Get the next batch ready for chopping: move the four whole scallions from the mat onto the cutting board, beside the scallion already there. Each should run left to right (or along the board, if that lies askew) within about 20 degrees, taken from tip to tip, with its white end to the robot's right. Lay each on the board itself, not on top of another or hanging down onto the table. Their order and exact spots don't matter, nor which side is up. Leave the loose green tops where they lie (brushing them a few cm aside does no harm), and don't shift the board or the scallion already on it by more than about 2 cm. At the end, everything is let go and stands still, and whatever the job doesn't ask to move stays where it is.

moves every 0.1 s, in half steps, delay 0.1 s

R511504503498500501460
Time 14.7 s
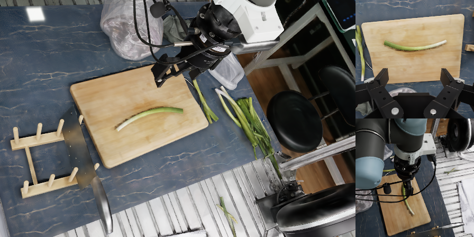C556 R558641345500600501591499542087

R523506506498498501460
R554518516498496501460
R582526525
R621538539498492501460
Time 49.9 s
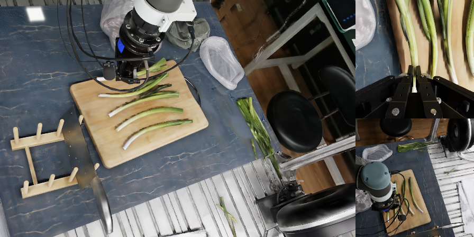C556 R534677362500600500465500594007

R503542497
R503542497
R503540497500504500493
R503528497500504500516
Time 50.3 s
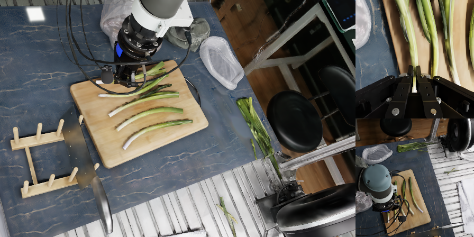C556 R534681362500600500466500594007

R502520499500502500516
R502512499500502500516
R502506499500502500516
R502490499500500500513
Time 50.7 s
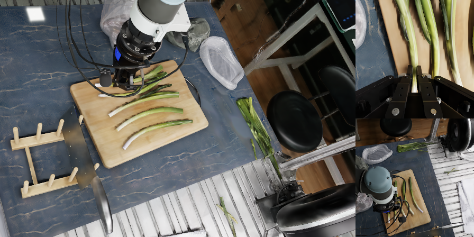C556 R534684361500600500467500594016

R502476499
R502440499
R502404499
R502360499500500500540
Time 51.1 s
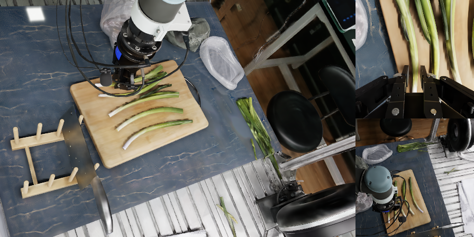C556 R534682361500600500467500595022

R500326500500500500540
R500320500500500500540
R500322500500500500540
R501354502498500501540
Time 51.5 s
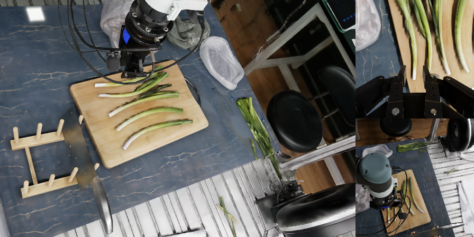C556 R534664361500600501468499595038

R501384502498500501540
R501424502498500501527
R502452501500500500524
R502472501499500498520
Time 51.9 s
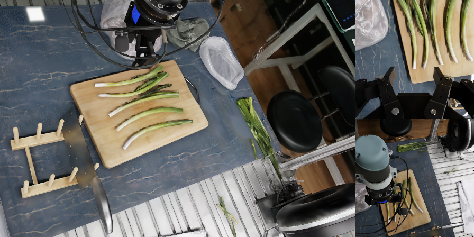C556 R534649361500600500468499595072

R502484499499500498509
R502490499
R500492500
R500494500
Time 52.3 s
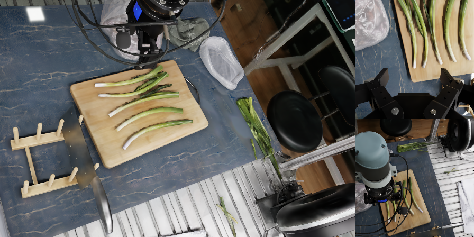C556 R534647361500600501468499595087

R500496500
hold
hold
hold
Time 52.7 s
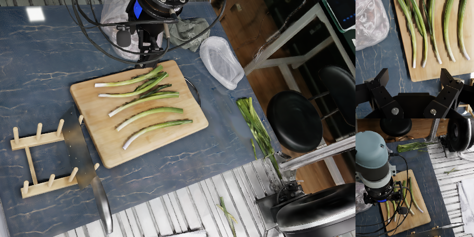C556 R534646361500600500468500595087

hold
hold
hold
hold
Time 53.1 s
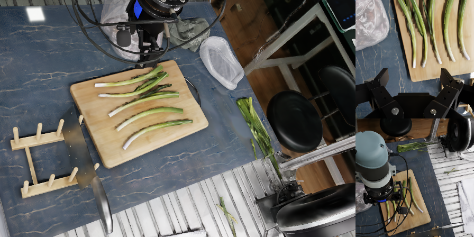C556 R534646361501600500468500595087

hold
hold
hold
hold
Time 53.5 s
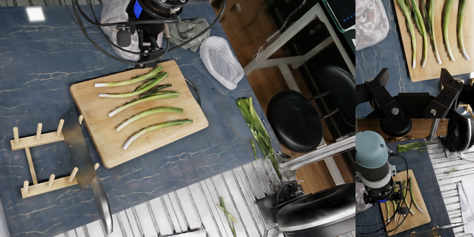C556 R534646361500600500468500595087

hold
hold
hold
hold
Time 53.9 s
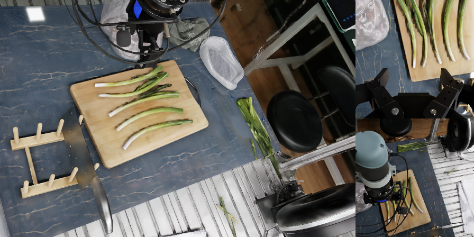C556 R534646361500600500468500595087

done
